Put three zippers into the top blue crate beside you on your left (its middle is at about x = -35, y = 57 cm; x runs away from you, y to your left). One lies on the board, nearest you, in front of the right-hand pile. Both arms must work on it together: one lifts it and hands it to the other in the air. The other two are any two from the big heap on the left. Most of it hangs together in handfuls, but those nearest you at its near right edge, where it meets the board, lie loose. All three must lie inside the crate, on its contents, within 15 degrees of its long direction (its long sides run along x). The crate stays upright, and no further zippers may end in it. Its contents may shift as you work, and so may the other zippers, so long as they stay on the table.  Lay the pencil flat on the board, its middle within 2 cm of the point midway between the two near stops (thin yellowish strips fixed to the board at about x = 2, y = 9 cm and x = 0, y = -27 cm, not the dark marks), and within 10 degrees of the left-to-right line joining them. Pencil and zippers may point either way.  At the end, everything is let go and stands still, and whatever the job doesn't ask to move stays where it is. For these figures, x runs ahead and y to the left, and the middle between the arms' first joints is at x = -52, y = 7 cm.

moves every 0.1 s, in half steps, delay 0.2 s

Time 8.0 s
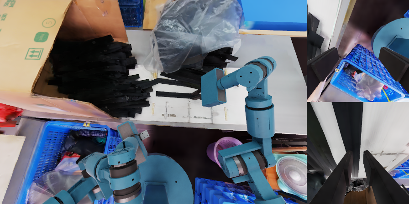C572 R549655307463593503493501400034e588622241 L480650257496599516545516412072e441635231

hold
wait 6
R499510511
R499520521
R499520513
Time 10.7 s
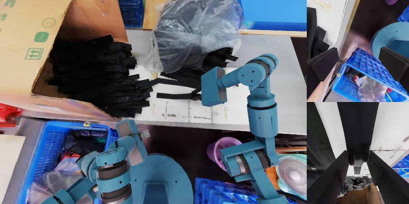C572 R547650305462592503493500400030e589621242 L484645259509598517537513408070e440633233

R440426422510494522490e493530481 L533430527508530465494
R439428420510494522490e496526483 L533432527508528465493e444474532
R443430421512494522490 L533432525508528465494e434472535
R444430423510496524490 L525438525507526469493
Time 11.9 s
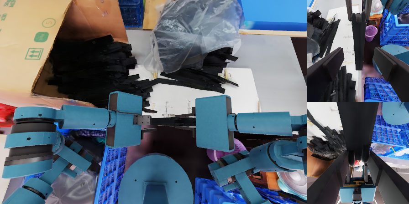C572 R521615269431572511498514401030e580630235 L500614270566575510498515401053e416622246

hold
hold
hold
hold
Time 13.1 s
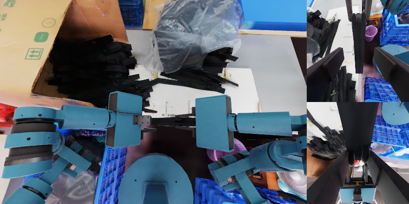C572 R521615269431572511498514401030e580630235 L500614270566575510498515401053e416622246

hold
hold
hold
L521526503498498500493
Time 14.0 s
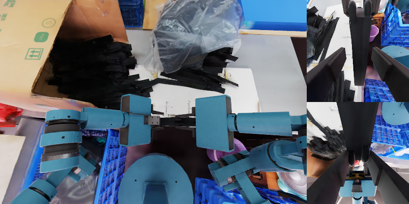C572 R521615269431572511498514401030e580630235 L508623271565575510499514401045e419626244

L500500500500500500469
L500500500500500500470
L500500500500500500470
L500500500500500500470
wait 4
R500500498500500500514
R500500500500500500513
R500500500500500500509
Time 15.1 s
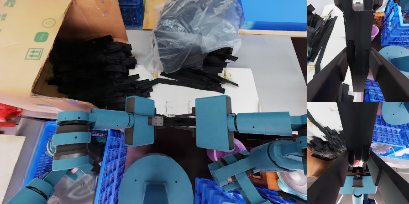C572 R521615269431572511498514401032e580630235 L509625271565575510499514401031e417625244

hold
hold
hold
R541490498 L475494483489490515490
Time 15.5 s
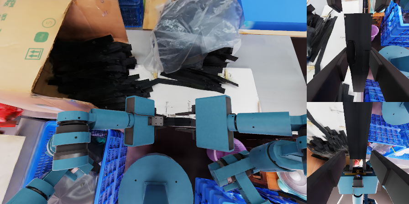C572 R521615269431572511498514401043e581630235 L509625271565575510499514401031e417625245

R580480497 L449488467481480530490
R597494503508486490500 L437480460476478537490
R607510507517470477500e604472528 L427478454472474544490e504404540
R614526513521462470500e613468524 L426474452472474546490e502402534
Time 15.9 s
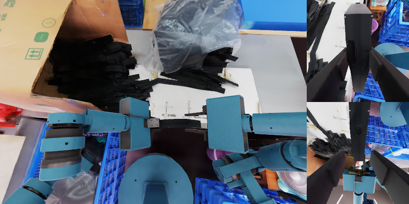C572 R531613268432573510502515401043e587628237 L501624266552585507509503400030e419618248

R622538517522458466500 L424478451472474546490
R617538514522458464500 L421476439471472532490
R617536514522458464500 L412478429468472522490
R614536513522456466500 L403482425466472519490e441486511
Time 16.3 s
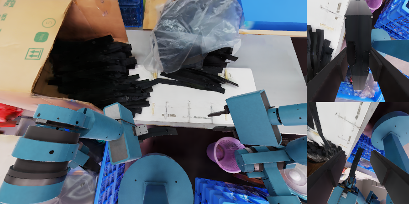C572 R555619271448585504537527411043e607623241 L484619254521598493532486406030e420602254

R614536513522458466500 L401484426467472518490e417486512
R614536513522458464500 L389490441467472518490
R614538513522456464500e586494475 L385494450466472514490
R614538513522456466500e590500465 L379502462466472513490
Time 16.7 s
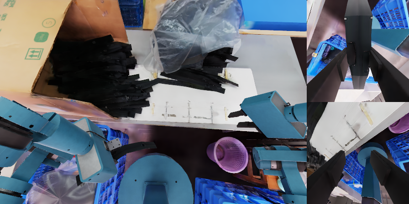C572 R580627274472596507572526436043e622620239 L463615237510595471555470422030e408600255

R616538512522458466500 L377508469465472515490
R612540518519460467500 L380526480474468513490
R607542523515462468500 L382544490482466511490
R599550535498480484500 L383554494484468510490
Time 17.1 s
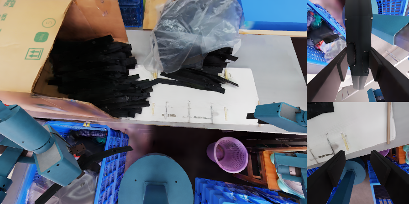C572 R605635277494598518594512469043e640620232 L437616229509586450573460445030e382604251

R594558545481498497500e517504485 L386560497487468507490
R569548538483504498500e494504501 L393568500490470511490
R540534529488502501500 L395574501491472515490
R520516516492500502500 L401580506498478519490e420514427
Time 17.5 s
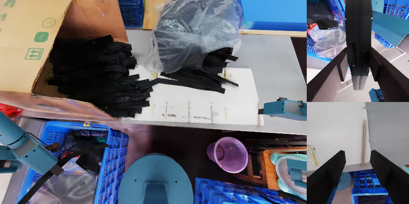C572 R625646286502599515598501481043e650620226 L413628228517581444586460468030e356613236

R507504502 L405588507502484524490e433508436
Re488510503 L405590509503484528490
Re484512504 L410590510504484526490
R496500501 L420596510506488523490
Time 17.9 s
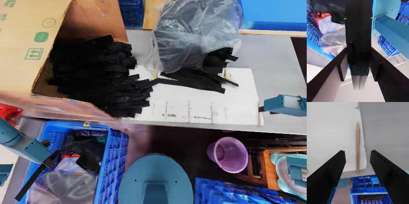C572 R629649289502599511598500481043e649620226 L392646230513584447595474482030e341617221

L427602512506488525490e476522454
L450610521513494517490e487528458
L469618524519500510490
L482624519519502510490
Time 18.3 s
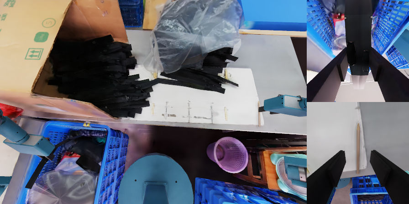C572 R629649289502599511598501481043e648621227 L375667234503588453599492490030e336624211

Re484512504 L487626515519502510490
Re483514504 L489612482511502503490
L489598449
L491592440496500501490e509546436
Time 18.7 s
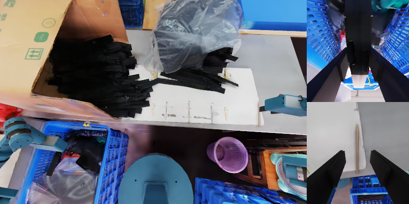C572 R629649289501599511598501481043e646622227 L371696237496594467599500488030e336634199

L493592440494500501490e515546443
L498592451490500500490
L496592460486500501490
L498586474482500502490
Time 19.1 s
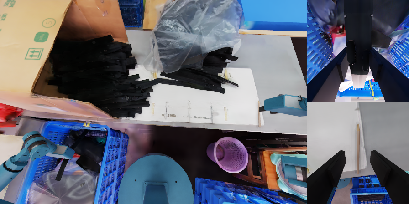C572 R629649289501599511598501481043e646622227 L369714227495593465599500488030e338642190

Re486510503 L498578484478500503490
Re484510504 L503556495482500502490
L504540499484498502490
L503520503492500500490e527514516
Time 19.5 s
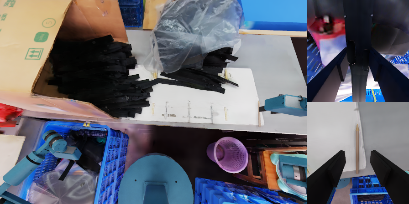C572 R629649289502599511598500481043e644623228 L368731222494588452599501488030e345647191

L500504502
hold
hold
hold
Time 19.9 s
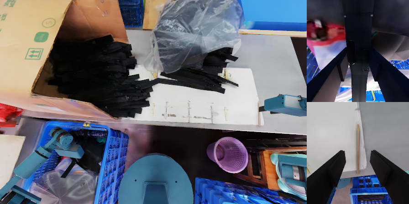C572 R629649289501599511598501481043e644623228 L369735222493585448599500488030e349650195

hold
hold
R499526494500500500488 L500500500500500500515
R495552489502502500488 L500500500500500500515
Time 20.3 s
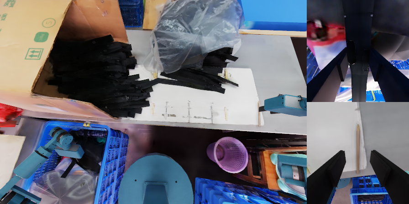C572 R629649289501599511598501481043e644624227 L369735222493585448599500488030e349650195

R496546491500502500486 L500500500500500500511
R499534496498500500490
R502520500500500500487 L504474516508498500500
R501512498500500498490e489512497 L507450529516496498500
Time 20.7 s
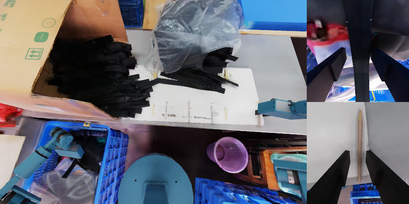C572 R628657287501599511598501481026e643629224 L369735222493585448599500488045e349649195

R500506500500500498482e488510501 L511436545520496497500
R498502500500500500484 L516426558524496498500
R498498500500500500495 L519430567530498497500
R500494500500500500495 L518436574534500498500
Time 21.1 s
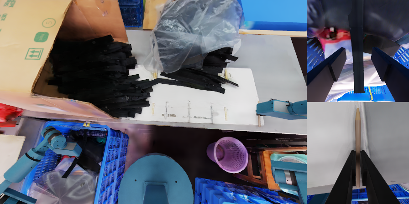C572 R629659287502599511598500480007e643631223 L371724230496591458600500490045e346647193

R500484500500500500495 L517442570533500498500e502502500
R500472500 L518448566528500497500e509506502
R500460500 L514462548520500497500
R500454500 L511472534514500499500
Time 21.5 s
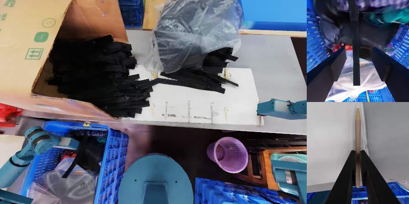C572 R629657287503599511598500480007e642630224 L375710245498598481600501491045e344645193

R499472502e489490513 L504488517506500501500
R499492502e489502505 L501498504
hold
hold
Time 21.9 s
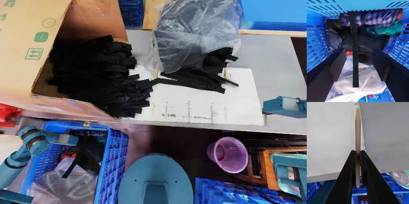C572 R629650287502599511598500480007e641626227 L376706251498599490600501490045e344645195

hold
R463500501500520500494 L533478492494502508500
R426500502500540500495 L566454486487504515500
R396500505500548502495 L592440488486506518500
R382500505500554502495 L606432486482506521500
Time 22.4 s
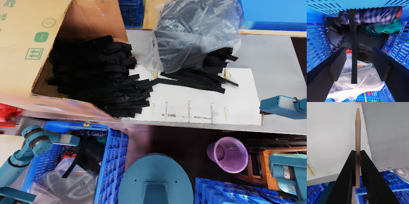C572 R624650287503599511595500468007e636627229 L381702250493599486599505490045e349646199

R375500504500556502495 L614434494493506514500
R377500504500556500495 L618438502507504504500
R375498502500556500495 L623448505512502499500
R375498502500556502495 L625458506514502499500
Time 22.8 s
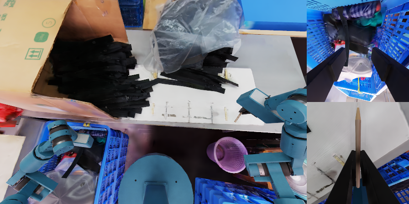C572 R600650288507599508572501431007e614630235 L403688247481596479598517487045e370648217

R375498502500556502495 L630474503511524493500
R377498502500556500495 L632488500507546486500
R377500502498556500495 L627496497507548486500e568488524
R379500501498556500495 L629500495507548486500
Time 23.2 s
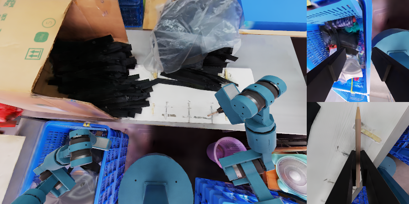C572 R571650288511599503528500404006e586626237 L433681248483598491595514471045e393649226

R397514501500542500495 L624482502507552488500
R410530502500526500495e457484494 L620462510508554490500e591480519
R439538503500512500495e487494497 L600434521511550493500e595466524
R469540501 L587412526512546497500
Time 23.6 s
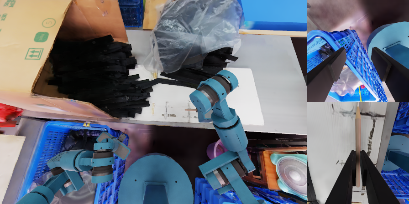C572 R550652289511599500497500400007e570622236 L457678248490599500580509441045e406645231

R488526501 L576400539514546499500
R498512499 L567398547514546497500
R500506500500500500521e523496509 L552420578510540500500
R500502500500500500521e528492514 L540442605509534502500
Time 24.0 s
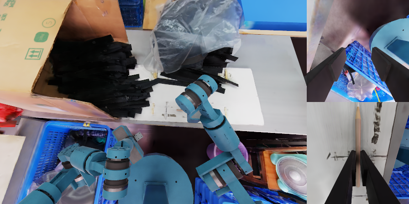C572 R544659290511599500493500400007e569622235 L475660255494599512554514417045e422633239

R500500500500500500512 L500500500500500500500
L500500500500500500500
L515488529502514500500
L501490514
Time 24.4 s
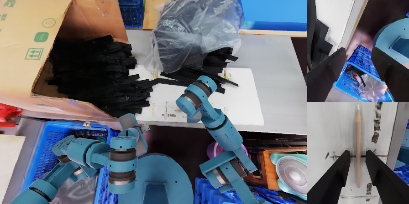C572 R544660289511599499493500400027e572621237 L482653265497599516537516409045e425621246

hold
hold
hold
R502484500500500500524 L504496534500506502500
R504468499500500500524 L508490566503512503500
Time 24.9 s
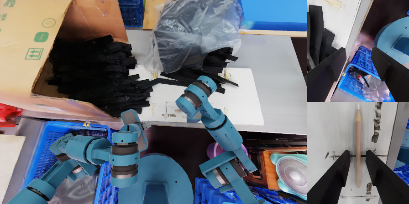C572 R544659289511599499494500400027e572621237 L482651268497598517537517409045e424618247

R540446496504494501512 L508484589505516503500
R576430491508488500500e566500519 L511484602505518503500e515460513
R605452492514482499500e596520511 L516492599501516504500e530464505
R623478496520476499500 L524504589497516503500
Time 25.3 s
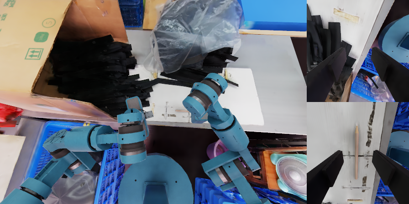C572 R548651288510599501498502400051e576621238 L484649283497598520526520406045e425611250

R630488494520476499500 L516510566497512503500
R628486493518474500500 L513510544496506501500
R626488494518476498500 L507506521
R620488493518478498500 L501500504e513506495
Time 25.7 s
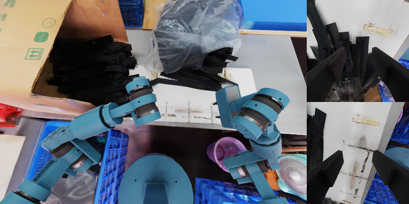C572 R574644287509598518516516403051e598627238 L487650300497598518516519403045e430603251

R591490494512482499500 Le511510493
R569494495508488500500
R536498497504496499500
R510500500
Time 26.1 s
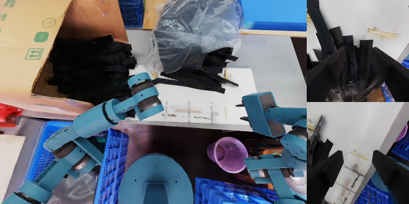C572 R597642285506595529532526409051e618631233 L489650302497598518515518403045e432602251

hold
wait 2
L495516505496498499494
L490532509491494498494
L491532504494494499500
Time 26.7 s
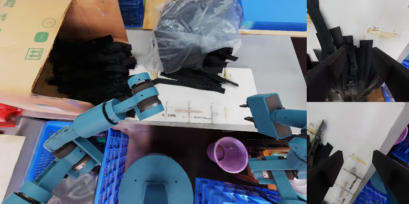C572 R600642285506595530533527409051e622632232 L488651302497598517515518403043e432603251

L495530503496498501500
L498522500
L500514500
L500508500
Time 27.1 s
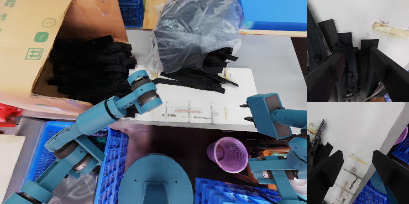C572 R600642285506595530533527409051e622632232 L487657303497599513518513403040e432604250

hold
hold
hold
L500500500500498500461
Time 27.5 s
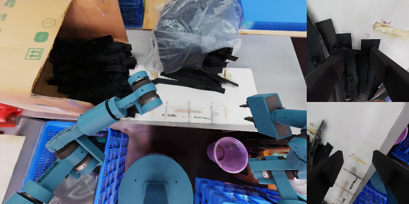C572 R600642285506595530533527409051e622632232 L487658303497599513518513403039e432605250

L500500500500498500461
L500500500500500500471
L500500500500500500471
L498500500500500500471
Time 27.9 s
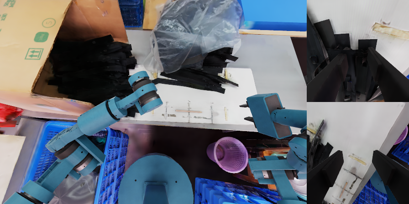C572 R600642285506595530533527409051e622632232 L487658303497599513518513403030e432605250

L530476505509506485490
L560452510518512471490
L580442505518512463490
L597436501516512455490
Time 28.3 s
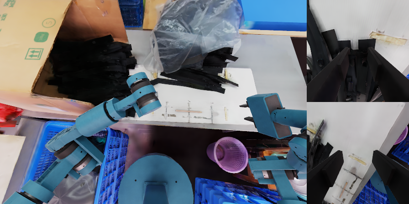C572 R600642285506595530533527409051e622632232 L492655304505598517516516403030e431606250

L597428492511510454490
L591422486506508457490
L577412477506510457490e483502504
L565404472505510455490e469502508
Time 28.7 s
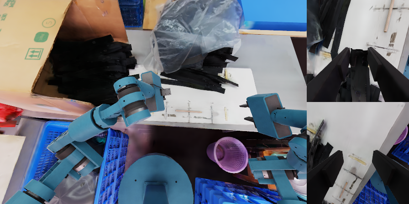C572 R600642285506595530533527409051e622632232 L514638303542587526515522403030e428611249

L537396468497510464490
L517392459491512473490
L502384458492510475490
L489386457492510477490e467464518
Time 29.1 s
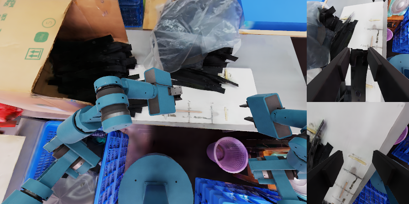C572 R600642285506595530533527409051e622632232 L524619296565573521513517402030e425610250

L488390460492510477490e464462519
L485396463493510479490
L489420472496508484490
L493444481497504488490
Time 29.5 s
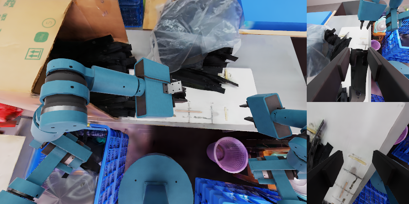C572 R600642285506595530533527409051e622632232 L523595286578562510507508401030e421604253

L497472488497502495490
L498492499e489492505
Le488496503
hold
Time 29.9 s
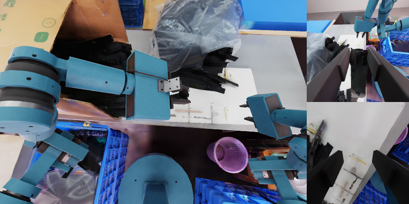C572 R600642285506595530533527409051e622632232 L522585283583556506504505400030e419601254

hold
hold
L479506466488498509490
L456512431474494519490
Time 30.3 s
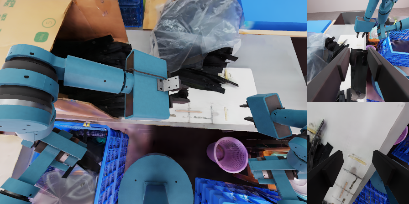C572 R600642285506595530533527409051e622632232 L522585283583556506504505400030e418600254

L441514412465492523490
L434516401461492526490
L428518402460492529490
L423518406460490530490
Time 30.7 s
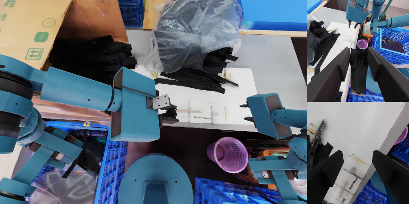C572 R600642285506595530533527409051e622632232 L512588267573568496510483402030e416597255

L410522421465488531490
L400526436467484533490
L394530448469484532490e461510499
L388534454468484530490e460520496
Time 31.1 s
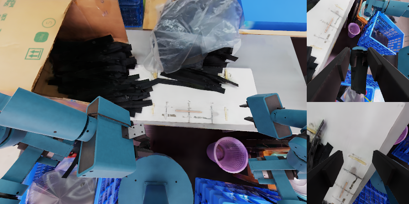C572 R600642285506595530533527409051e622632232 L493593247556580479526458413030e410594256

L390532453468484530490
L388532456469484532490
L387534460469482532490
L385534460467482533490e430530482
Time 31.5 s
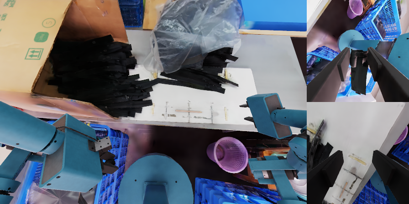C572 R600642285506595530533527409051e622632232 L469600236539585464548448430030e399597255

L383536469475482531490e426532477
L384538479482482527490
L382540488484480527490
L381540494486480528490
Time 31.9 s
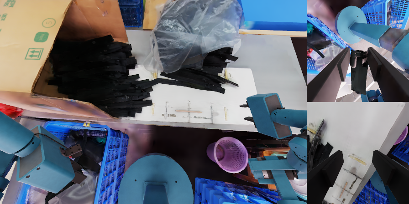C572 R600642285506595530533527409051e622632232 L444607228525583451569449449030e381601251

L381540494488478528490
L381538492488478526490
L381542492486478526490
L383546494484478529490
